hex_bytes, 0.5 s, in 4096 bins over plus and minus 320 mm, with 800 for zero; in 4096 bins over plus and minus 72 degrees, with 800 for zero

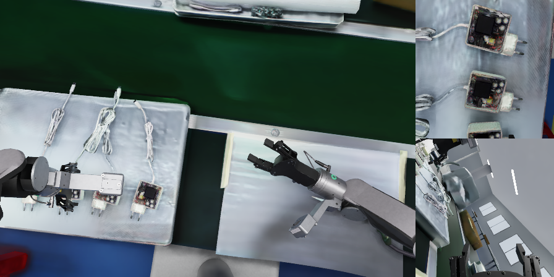R 120 822 148, -87 -22 43, 37 -89 28, 70. L -315 889 74, 0 100 1, -5 1 -100, 69. Camera 981, 0 98 21, 100 0 0

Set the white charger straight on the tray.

8008008008008008000008008018A0800800800000
